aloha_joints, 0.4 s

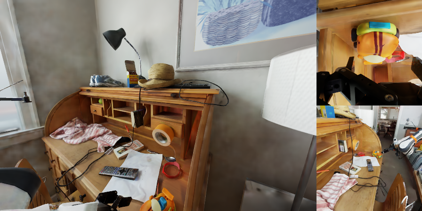R joints -107 59 46 -133 -38 203 -38, 457 -421 83, 79 -13 -60, 16 99 0, 88. Camera 318 -598 435, 77 61 -19, 62 -79 1
[-1.867, 1.025, 0.798, -2.324, -0.664, 3.551, -0.667, 1.00]

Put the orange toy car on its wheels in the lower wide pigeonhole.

[-1.768, 1.090, 0.748, -2.233, -0.643, 3.568, -0.677, 1.00]
